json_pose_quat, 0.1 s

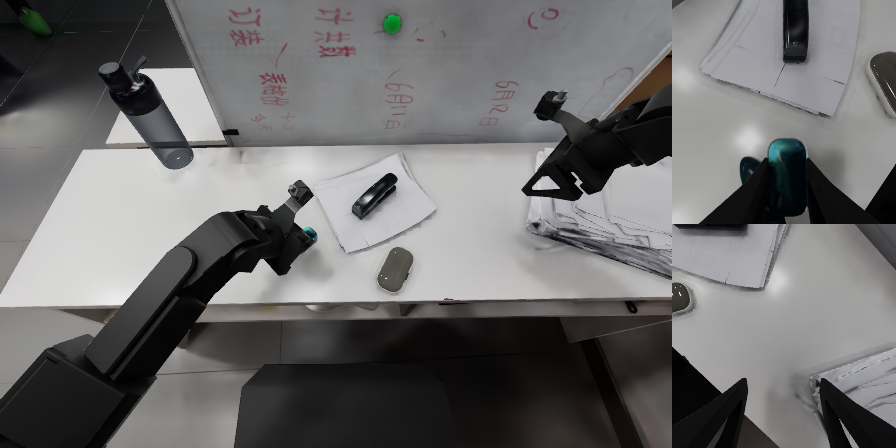R 522 -308 172, 24 25 -94, 72 -69 0, 55. L 468 82 72, 43 -47 -77, -73 -68 1, 27. Base. Camera 219 23 557, 50 0 -87, 0 -100 0
{"right": {"position": [0.522, -0.308, 0.172], "rotation": [0.067, -0.906, -0.385, -0.162], "gripper": 0.055}, "left": {"position": [0.468, 0.082, 0.072], "rotation": [0.139, 0.863, -0.375, 0.308], "gripper": 0.027}, "base": [0.000, 0.000, 0.000]}

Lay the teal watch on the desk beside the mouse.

{"right": {"rotation": [0.066, -0.906, -0.385, -0.162], "gripper": 0.056}, "left": {"position": [0.446, 0.050, 0.078], "rotation": [0.173, 0.813, -0.469, 0.298], "gripper": 0.000}}
